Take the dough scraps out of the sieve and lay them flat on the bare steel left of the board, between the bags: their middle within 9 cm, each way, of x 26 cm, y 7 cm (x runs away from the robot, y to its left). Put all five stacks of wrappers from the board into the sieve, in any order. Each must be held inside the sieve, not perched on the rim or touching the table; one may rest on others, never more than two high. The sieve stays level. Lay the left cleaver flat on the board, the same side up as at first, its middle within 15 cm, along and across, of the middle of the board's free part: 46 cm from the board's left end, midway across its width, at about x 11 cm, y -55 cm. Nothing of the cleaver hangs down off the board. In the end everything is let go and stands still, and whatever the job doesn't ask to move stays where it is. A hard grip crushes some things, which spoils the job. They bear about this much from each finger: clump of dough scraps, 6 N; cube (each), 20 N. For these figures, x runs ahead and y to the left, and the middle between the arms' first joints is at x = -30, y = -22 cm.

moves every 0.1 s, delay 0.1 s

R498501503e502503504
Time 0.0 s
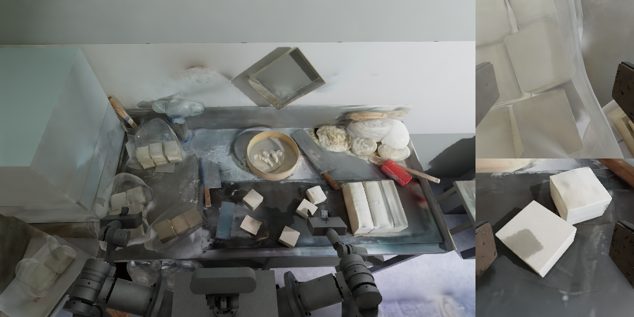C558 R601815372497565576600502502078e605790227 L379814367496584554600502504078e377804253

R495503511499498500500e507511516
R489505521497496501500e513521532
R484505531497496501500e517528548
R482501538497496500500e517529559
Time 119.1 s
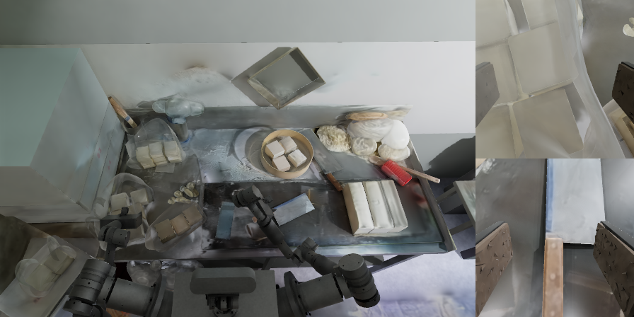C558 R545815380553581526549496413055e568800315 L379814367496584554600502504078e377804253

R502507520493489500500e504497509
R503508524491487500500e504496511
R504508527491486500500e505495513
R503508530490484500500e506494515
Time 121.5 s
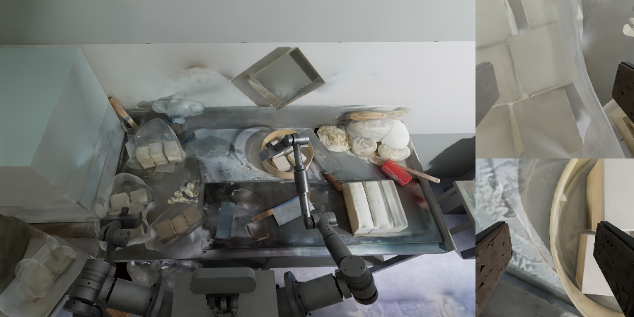C558 R546815452482593531587500550055e583780347 L379814367496584554600502504078e377804253

hold
hold
hold
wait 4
R500506500500500500475
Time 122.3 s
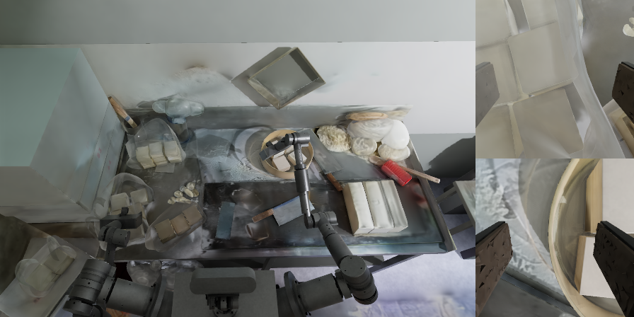C558 R546815452482593531587500550055e583780348 L379814367496584554600502504078e377804253

R500512500500500500475
R499514500500500500492
R499514500
R499514500
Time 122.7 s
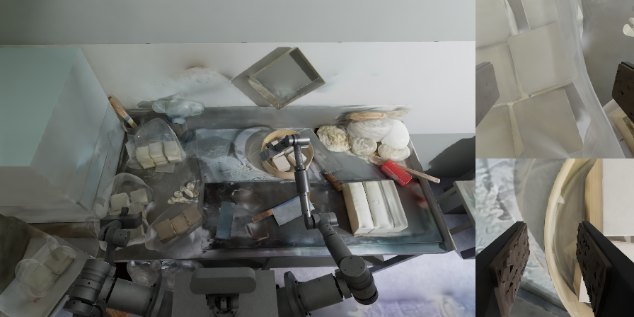C558 R546819453481593532587500549031e583781347 L379814367496584554600502504078e377804253

R499513500
R499511500
R499506500
R500506500
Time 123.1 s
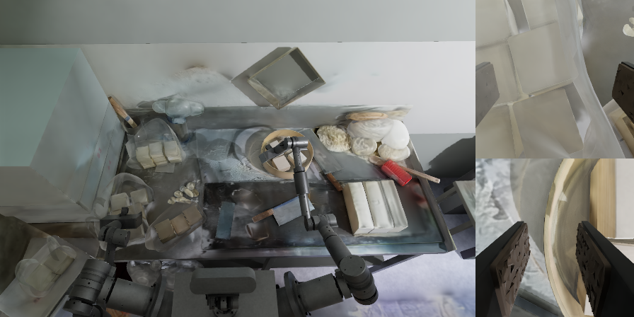C558 R546824453481593532587500549031e583782346 L379814367496584554600502504078e377804253

R500508500
R499508500
R499507500
R500507500
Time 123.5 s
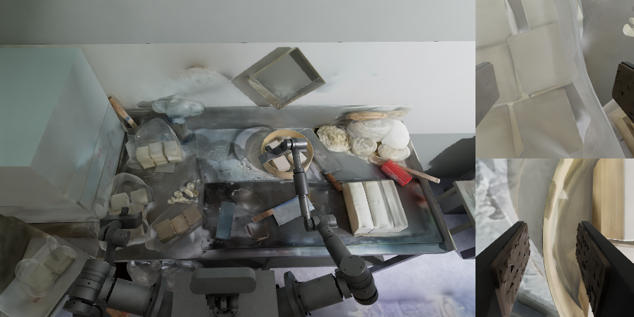C558 R546826453481593532587500549031e583782345 L379814367496584554600502504078e377804253

R500507500
R499506500
R499505500
R500504500
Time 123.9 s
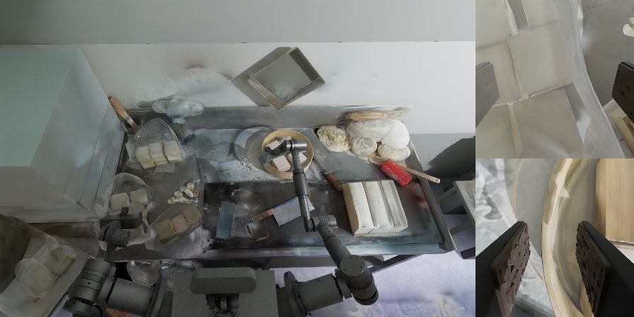C558 R545829453481593532587500549031e583783345 L379814367496584554600502504078e377804253

R500504499
R500504499
R500504500
R500504500
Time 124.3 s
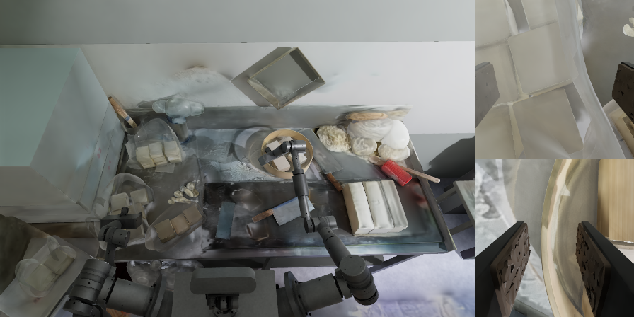C558 R546831453481593532587500549031e583783344 L379814367496584554600502504078e377804253

R500504500
R500504500
R499504500
R499504500
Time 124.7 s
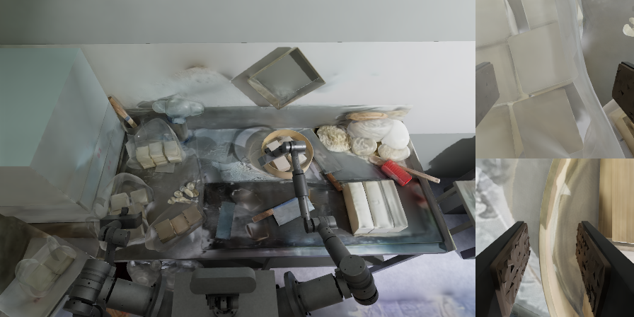C558 R545832453481593532587500549031e583783344 L379814367496584554600502504078e377804253

R499504500
R500503500
hold
hold
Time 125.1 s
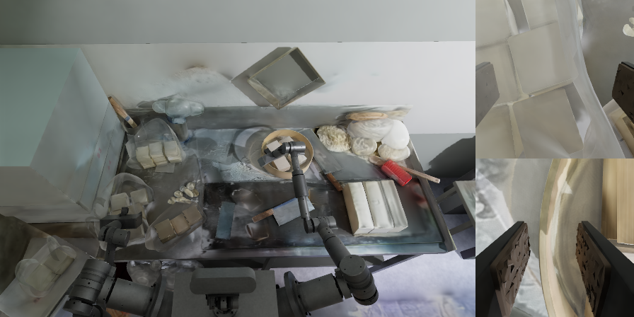C558 R545833453481593532587500549031e583784344 L379814367496584554600502504078e377804253

hold
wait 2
R500500500500500500492
R500500500500500500492
R500500500500500500484
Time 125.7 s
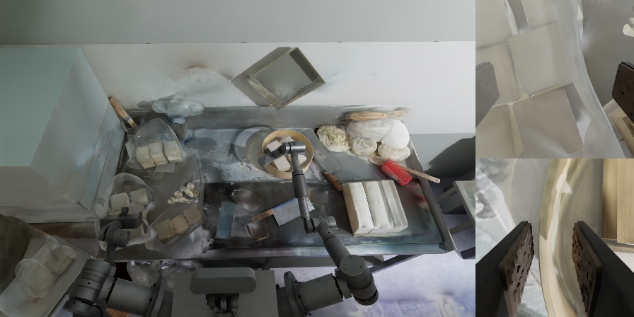C558 R545833453481593532587500549024e583784344 L379814367496584554600502504078e377804253

R500500500500500500485
R500500500501500500490
R500500500500500500492
hold
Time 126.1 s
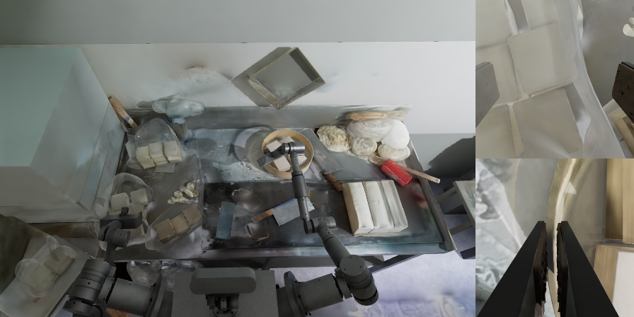C558 R544833453481593532587501549004e583784344 L379814367496584554600502504078e377804253

hold
hold
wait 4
R494500501501501500496
R488500502501502500496
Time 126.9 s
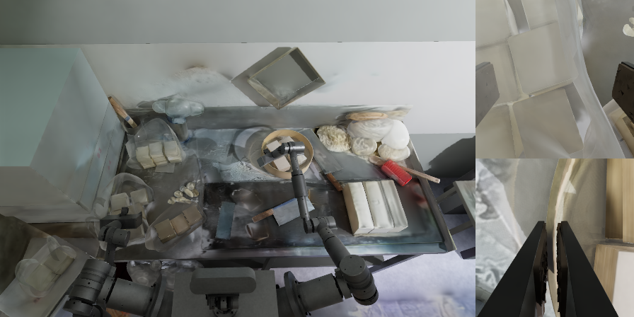C558 R544833453482593532588501548004e582783344 L379814367496584554600502504078e377804253

R493499503
R491499502500503500496
R487500503500504500496
R485500503500504500496
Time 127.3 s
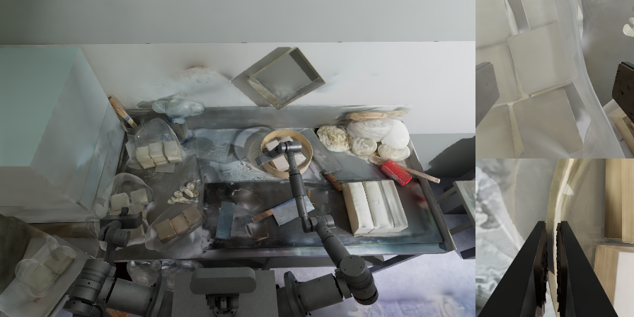C558 R541833455484593533590500543004e580782345 L379814367496584554600502504078e377804253

R485500502500503500496
R500500500500500500496
R500500500500500500496
R493503499
